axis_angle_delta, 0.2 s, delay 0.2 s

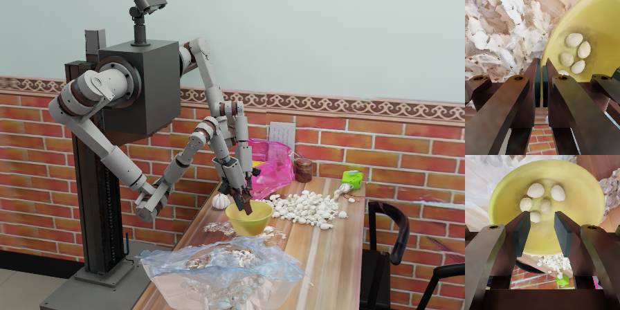R 450 -213 165, 21 33 -92, -85 53 -1, 29. L 430 -131 136, 18 -32 -93, 48 -80 37, 2. Camera 942 -1678 904, -32 88 -34, 94 34 0

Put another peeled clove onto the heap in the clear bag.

right position: 0.0 1.5 -3.7; rotation: 0.30 0.20 -0.93 3.2; gripper: 2.7
left position: 0.1 0.0 0.3; rotation: -0.10 -0.30 -0.95 0.5; gripper: 0.0
